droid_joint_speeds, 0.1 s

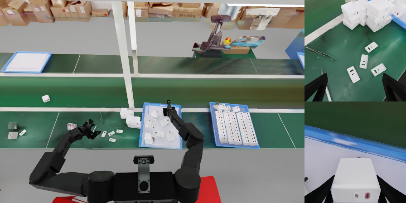R joints -57 21 75 -46 -71 -15 28, 675 -197 57, 67 12 -73, 17 -99 -1, 55. L joints 29 -69 -42 83 63 -36 -24, 444 373 169, 54 -55 -64, -71 -71 1, 82. Camera -116 -16 1338, 57 -3 -82, -2 -100 2

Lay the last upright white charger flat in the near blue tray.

[0.08, -0.01, 0.00, 0.01, 0.02, -0.04, -0.01, 0.17, 0.00, 0.00, 0.00, 0.00, 0.00, 0.00, 0.00, 0.17]
